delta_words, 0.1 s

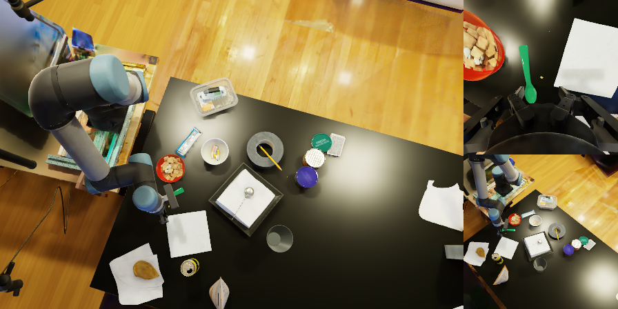R -279 1361 139, 0 100 0, 38 0 -93, 78. Camera 1405, 0 97 26, 100 0 0

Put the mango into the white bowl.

R left 16 up 9 near 107 cw 16 open 1
